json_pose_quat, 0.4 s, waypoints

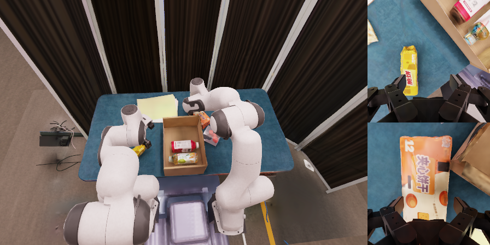R 620 -80 73, 6 -8 -100, -61 78 -10, 85. L 291 253 206, 0 -1 -100, -60 -80 0, 76. Camera -196 33 1198, 54 -1 -84, 1 -100 2
{"right": {"position": [0.620, -0.080, 0.073], "rotation": [0.016, -0.326, 0.944, -0.047], "gripper": 0.085}, "left": {"position": [0.291, 0.253, 0.206], "rotation": [0.002, 0.949, -0.315, 0.002], "gripper": 0.076}}

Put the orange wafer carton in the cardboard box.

{"right": {"position": [0.623, -0.087, 0.060], "rotation": [0.019, -0.324, 0.944, -0.052]}, "left": {"position": [0.290, 0.254, 0.206]}}
